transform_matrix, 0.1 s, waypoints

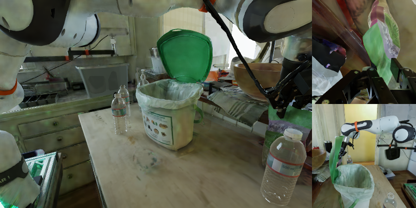R 765 -298 197, 35 20 -92, -83 51 -20, 30. Camera 290 -511 369, 36 87 -33, 92 -39 -3
matrix: -0.431 -0.833 0.347 0.765 -0.835 0.514 0.198 -0.298 -0.343 -0.204 -0.917 0.197; gripper: 0.030

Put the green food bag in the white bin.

matrix: -0.434 -0.834 0.340 0.761 -0.835 0.514 0.194 -0.297 -0.337 -0.200 -0.920 0.199; gripper: 0.000
